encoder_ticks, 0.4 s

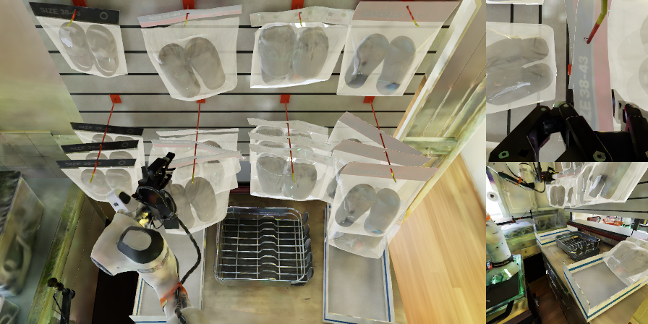R joints 17 -14 17 -108 -90 126 6, 604 223 659, 93 -36 0, 0 0 -100, 41. Camera -16 2 1504, 59 2 -80, 3 -100 0
2240,1890,2238,815,1021,3487,2119,41

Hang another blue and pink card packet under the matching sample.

2235,1921,2230,849,1014,3506,2111,1
